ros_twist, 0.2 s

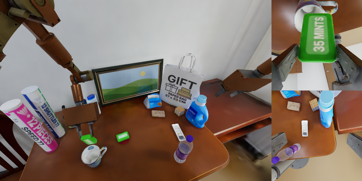R 496 -446 362, 31 16 -94, 13 -98 -13, 84. L 371 244 212, -59 -21 -78, 9 -98 19, 48. Base. Camera 71 2 716, 79 0 -61, 0 -100 0

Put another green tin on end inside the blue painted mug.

right_twist: {linear: {x: 0.000, y: 0.000, z: 0.000}, angular: {x: 0.00, y: 0.00, z: 0.00}}
right_gripper: {position: 0.084}
left_twist: {linear: {x: -0.160, y: -0.028, z: -0.017}, angular: {x: 0.68, y: 0.28, z: 0.74}}
left_gripper: {position: 0.037}
cmd_vel: {linear: {x: 0.000, y: 0.000}, angular: {z: 0.00}}
